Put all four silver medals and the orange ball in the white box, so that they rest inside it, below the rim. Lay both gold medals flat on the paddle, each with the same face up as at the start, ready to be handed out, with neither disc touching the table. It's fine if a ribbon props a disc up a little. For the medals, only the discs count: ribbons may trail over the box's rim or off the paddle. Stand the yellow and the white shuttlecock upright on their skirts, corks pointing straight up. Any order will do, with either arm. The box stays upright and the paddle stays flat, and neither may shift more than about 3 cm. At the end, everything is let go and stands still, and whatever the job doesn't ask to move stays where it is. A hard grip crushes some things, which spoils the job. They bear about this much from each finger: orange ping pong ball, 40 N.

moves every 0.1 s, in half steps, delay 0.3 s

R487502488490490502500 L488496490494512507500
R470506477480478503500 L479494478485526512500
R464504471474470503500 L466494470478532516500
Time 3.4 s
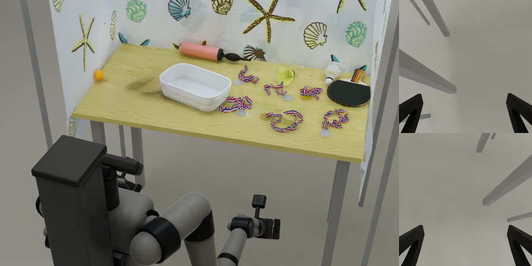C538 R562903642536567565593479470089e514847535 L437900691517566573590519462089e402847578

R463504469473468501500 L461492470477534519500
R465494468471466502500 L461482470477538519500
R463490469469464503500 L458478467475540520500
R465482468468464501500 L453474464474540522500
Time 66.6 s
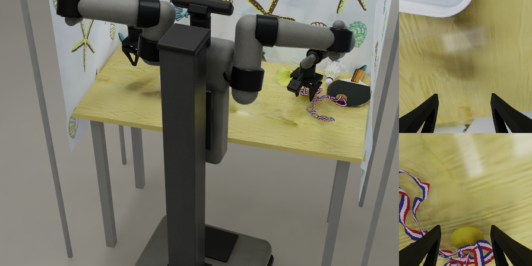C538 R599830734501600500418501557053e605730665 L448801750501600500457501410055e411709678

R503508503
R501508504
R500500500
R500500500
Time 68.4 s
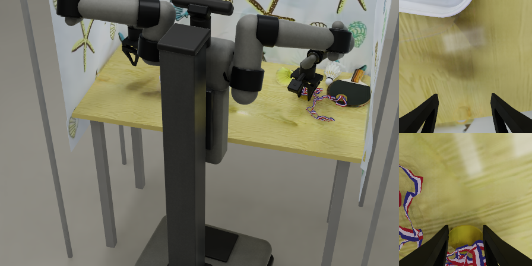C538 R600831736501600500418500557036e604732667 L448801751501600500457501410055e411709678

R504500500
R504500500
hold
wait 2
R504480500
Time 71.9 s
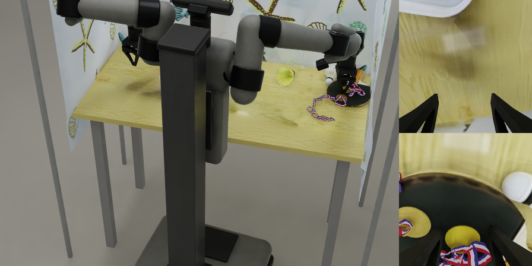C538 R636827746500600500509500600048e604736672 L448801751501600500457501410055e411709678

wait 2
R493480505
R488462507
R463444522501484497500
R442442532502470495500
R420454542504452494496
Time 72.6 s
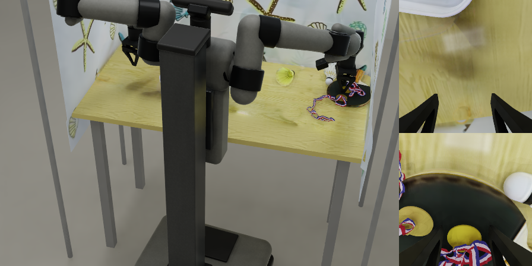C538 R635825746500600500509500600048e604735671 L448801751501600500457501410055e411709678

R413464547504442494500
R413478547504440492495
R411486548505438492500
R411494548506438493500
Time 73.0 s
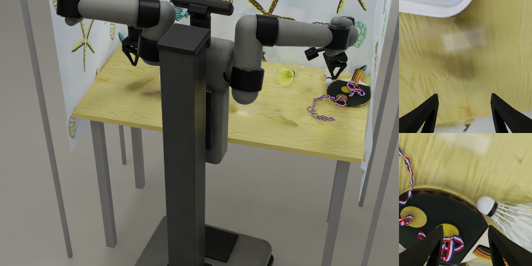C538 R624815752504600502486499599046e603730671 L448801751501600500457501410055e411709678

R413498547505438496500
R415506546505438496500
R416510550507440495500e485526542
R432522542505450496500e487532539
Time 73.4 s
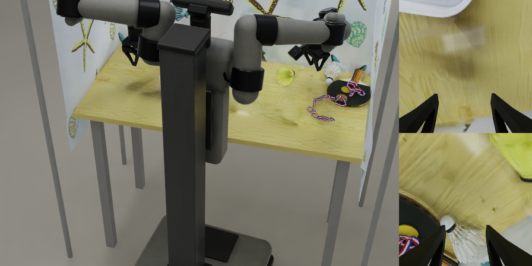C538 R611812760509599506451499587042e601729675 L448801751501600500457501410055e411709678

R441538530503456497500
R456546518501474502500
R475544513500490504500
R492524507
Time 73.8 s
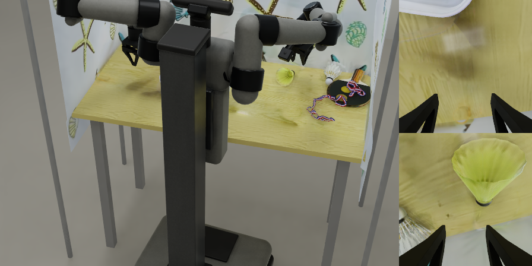C538 R597813769512598514421501561042e599733683 L448801751501600500457501410055e411709678

R494510500
R492502501
R492502501
R492502501
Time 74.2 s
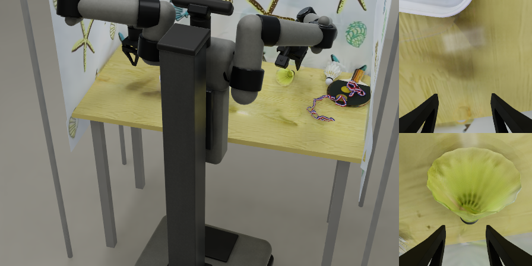C538 R592821772511598515414502551042e597738687 L448801751501600500457501410055e411709678

R494502500
hold
hold
hold
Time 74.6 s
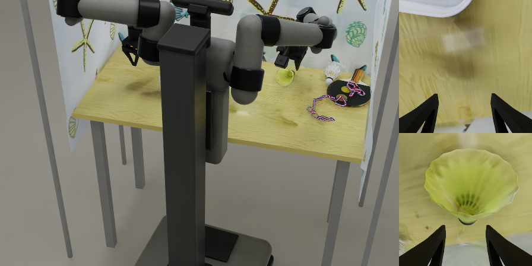C538 R591821772510598515414501551042e597738687 L448801751501600500457501410055e411709678

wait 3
R501512502500504500500
R502526506500506500500
R503536508500506500500
R503536508
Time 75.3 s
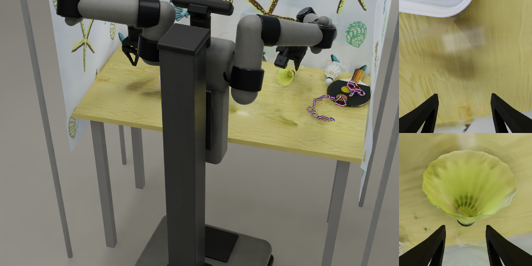C538 R591821772509598515414500551042e596739688 L448801751501600500457501410055e411709678

R503528508
R502522506
R502510506500502500464
R502500506499502498464
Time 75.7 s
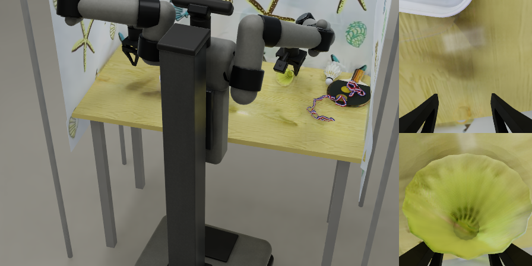C538 R591828773509599514415500552042e595742689 L448801751501600500457501410055e411709678

R503496503501502497478
R503496501501500497480
R504496500501502497480
R504496500499502498480
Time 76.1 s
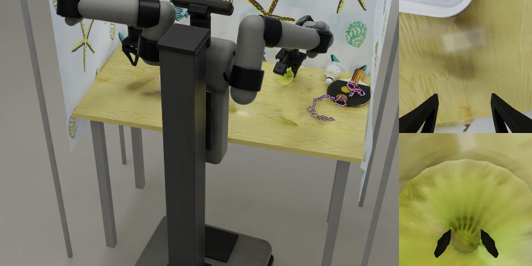C538 R591830774509599514415500553027e595744690 L448801751501600500457501410055e411709678

R504498499
hold
hold
hold
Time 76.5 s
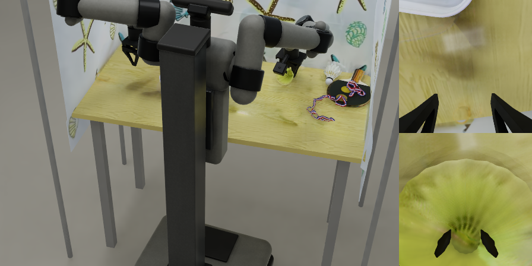C538 R591830774509599515416500554027e595744690 L448801751501600500457501410055e411709678

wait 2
R501488497500506500490
R501478497500510500490
R501476497502528499490
R501482497502546499490
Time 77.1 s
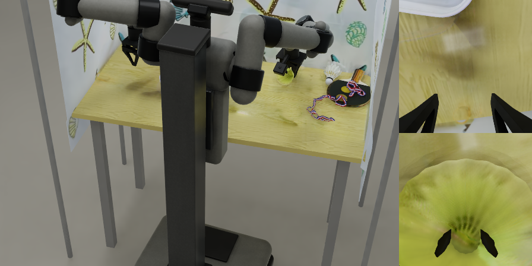C538 R592830774510599514416501555027e595744690 L448801751501600500457501410055e411709678

R501490491500556500490
R503492490500560500490
R501494491500560500490
R500496494500560500490
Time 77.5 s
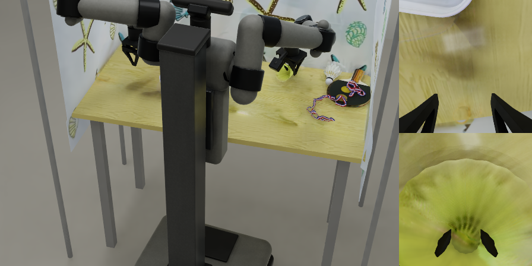C538 R592827773513598511432501573027e597741687 L448801751501600500457501410055e411709678

R499500492501558502490
R495502493501556502490
R493506492500548500490
R489510493498542501490
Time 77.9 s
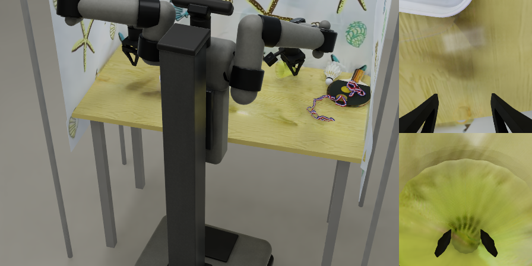C538 R594826771517598506466500594027e598741685 L448801751501600500457501410055e411709678

R483514495499532503490
R485514499499528503490
R491514499501520502490
R489516500501510502490
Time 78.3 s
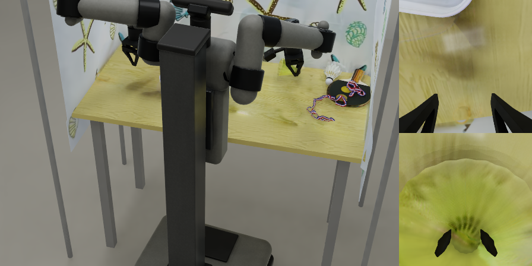C538 R595826770519598500505499600027e597742687 L448801751501600500457501410055e411709678

R496512500501504502518
R496506501501502502518
R498502505501502502515
R498500505
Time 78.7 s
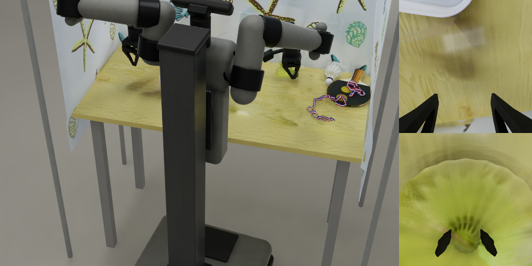C538 R593829769518598497516500599027e596744688 L448801751501600500457501410055e411709678

R496500506
R495500504
R497500503
hold
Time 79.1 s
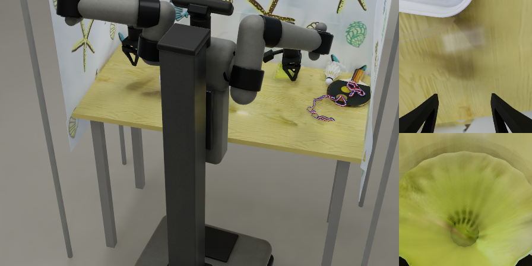C538 R594829769518598496517501599043e596744688 L448801751501600500457501410055e411709678

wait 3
R501498502503500508500
R500498500504500518500
R508496497505498532500
R512496493507500542500
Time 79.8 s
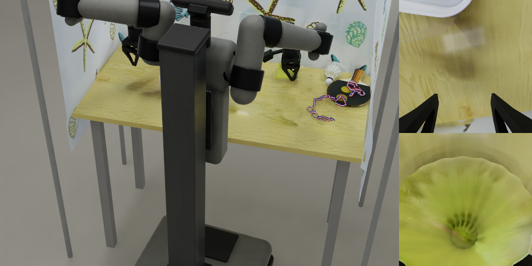C538 R593829770516599497518500598043e596745688 L448801751501600500457501410055e411709678

R516494492509500552500
R520496486509500559500
R524496483509502559500
R518498480506500557500
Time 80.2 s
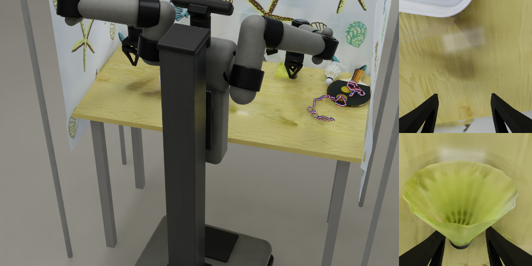C538 R592827771490599503517499599043e599747684 L448801750501600500457501410055e411709678

R509500484504498552500
R504502488503498544500
R489504493504494533500
R488502496504494522500
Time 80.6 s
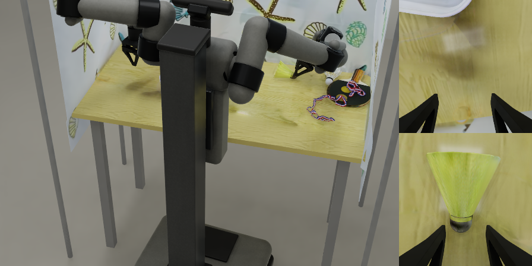C538 R596825770451586511519498598043e603754680 L448801750501600500457501410055e411709678

R490502495502496510500
R494500496
R495496498
R495496498
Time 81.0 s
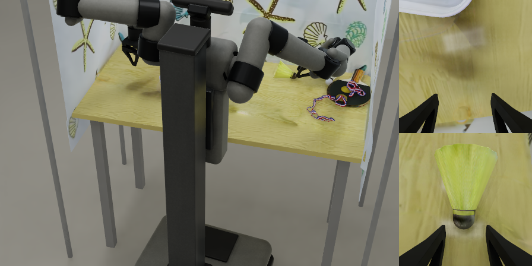C538 R597825769434574513519499598043e601760681 L448801751501600500457501410055e411709678

R497496497
R497496497
R497498497
R499498496
hold
R489508500500504500500
R478518504500510500500
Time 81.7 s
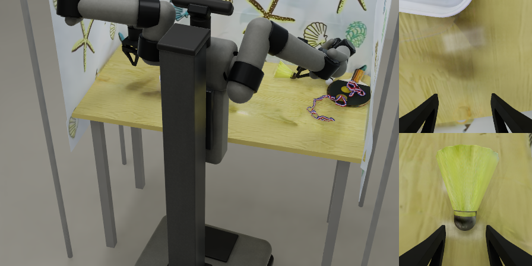C538 R596825769434574513519499598043e601760681 L448801751501600500457501410055e411709678

R477522506500510500500
R484522502
R494514502500504500464
R497506503500502500464
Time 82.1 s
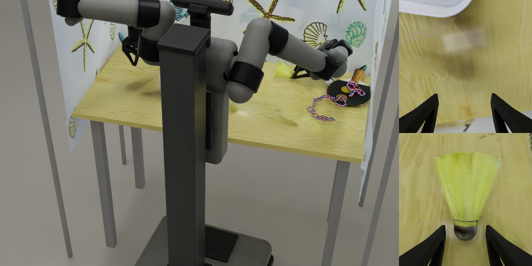C538 R593827770434573515520499598043e602760680 L448801751501600500457501410055e411709678

R499504503499502498478
R501502502499502498489
R500502504500502500489
R500502504500502500489
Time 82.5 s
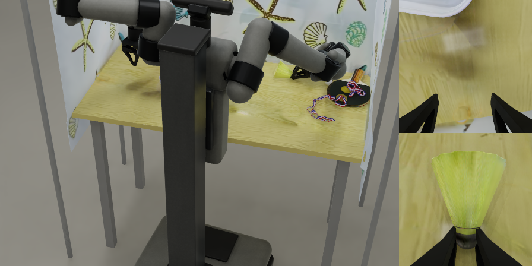C538 R592829769434573515522499598018e601761680 L448801751501600500457501410055e411709678

hold
hold
hold
hold
R500484500500498496490
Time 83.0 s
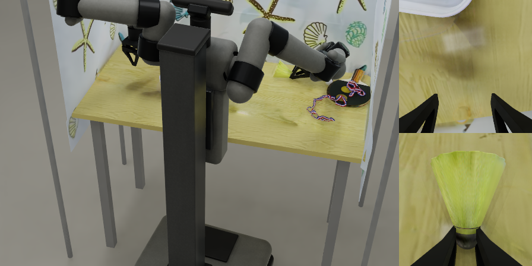C538 R591829770433573515522499598018e601761680 L448801751501600500457501410055e411709678

R500468500500496489490
R500458500505490468490
R504450505510486452490
R505450507512482440490
R508456505513480436490
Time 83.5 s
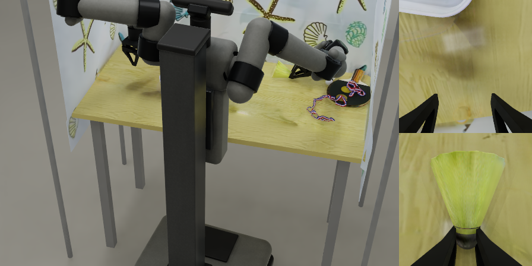C538 R590827769438577514520499598018e602758679 L448801751501600500457501410055e411709678

R506462504510480435490
R502466506511480436490
R501468508513480436490
R500472506511480436490
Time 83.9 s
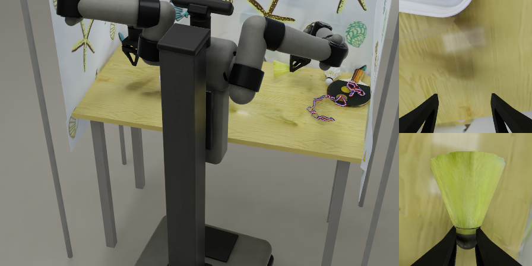C538 R591821770473595514504487599018e604746676 L448801751501600500457501410055e411709678

R498476505511480436490
R491480505509478437490e484484519
R491484503508478435490e479490525
R491486503507480438490
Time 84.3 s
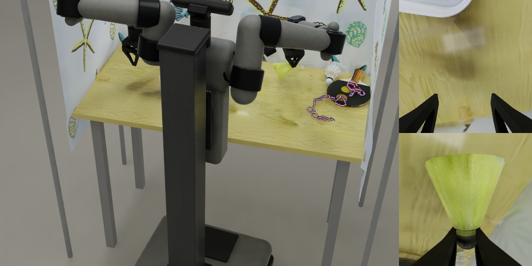C538 R592816771517596520484482597018e602737677 L448801751501600500457501410055e411709678

R489492500506482442490
R492492501505484445490
R494496502504488454490
R503500501503492463490
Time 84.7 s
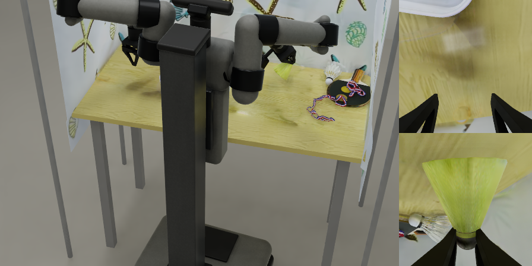C538 R591813772554577533462488592018e597735682 L448801751501600500457501410055e411709678

R504504499501494474490
R505508496500498483490
R507506495499502492528
R507508491496502495528
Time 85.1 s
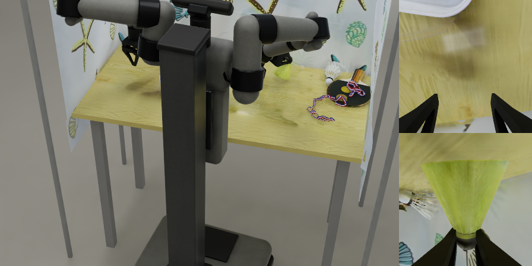C538 R589813773570558542451496587018e592735688 L448801751501600500457501410055e411709678

R508506493497502497520
R508504493
R507502495
R506502493
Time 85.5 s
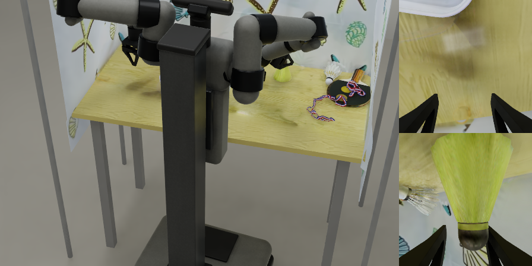C538 R589813773573553544449498586042e591736690 L448801751501600500457501410055e411709678

R505502496
R503502497
hold
hold
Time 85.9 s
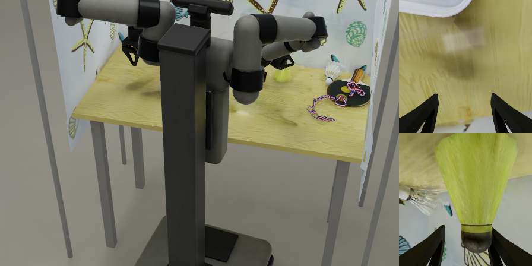C538 R589814773573552543449499586044e591736690 L448801751501600500457501410055e411709678

hold
R497478499
R495454498
R512438493494492507507
R533436490489484510507
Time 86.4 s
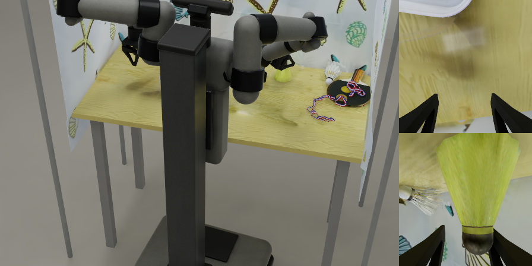C538 R590814773574552543450500587044e591735690 L448801751501600500457501410055e411709678

R568450488483472517515
R585470482475464524511
R595490476470460528515
R597500479470458528510
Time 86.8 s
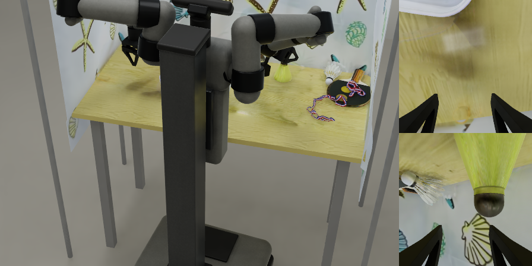C538 R592806771567560544442504581052e594727682 L448801750501600500457501409055e411709678

R599510481472460527508
R589518482470460528500
R574522486473464525500
R552530490476468522500
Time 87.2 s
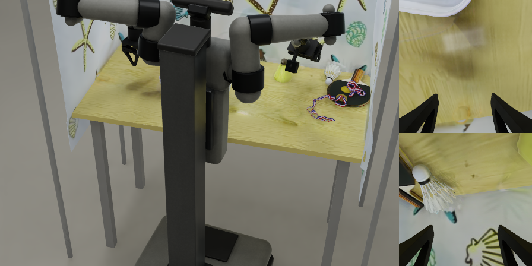C538 R610806766539581544419507558069e599720670 L448801750501600500457501409055e411709678

R525528497485476516500
R508524504491486512500
R499510503496492508500
R494500507
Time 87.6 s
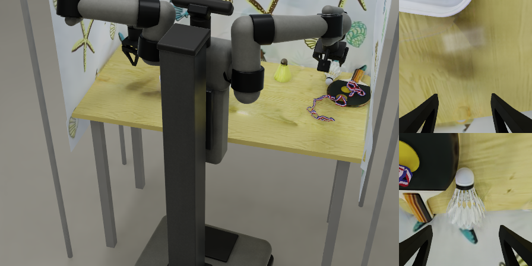C538 R627811762517592534407504537071e599724675 L448801750501600500457501410055e411709678

R493494505
R495494504
R495494504
R495494504
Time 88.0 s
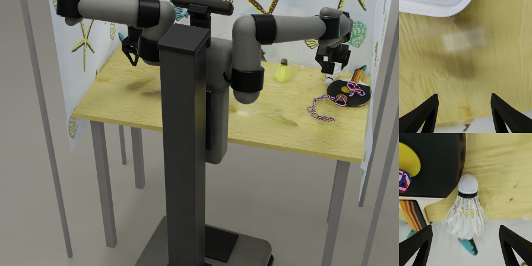C538 R627813762513594532406501533071e598727679 L448801750501600500457501410055e411709678

R499496503
R500496500
hold
hold
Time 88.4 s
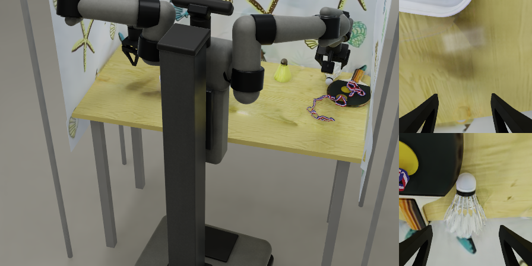C538 R627813763512594532405501532071e598727679 L448801750501600500457501410055e411709678

hold
R500512506
R505526513500502500500
R504546518
R503554520498502501500
R501550521
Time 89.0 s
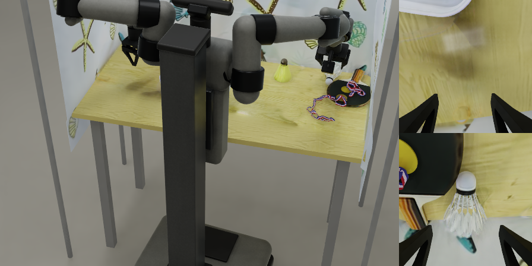C538 R627814764512594533406500533071e597728681 L448801750501600500457501410055e411709678

R501542519
R499532515
R500524513
R501512508502500499495
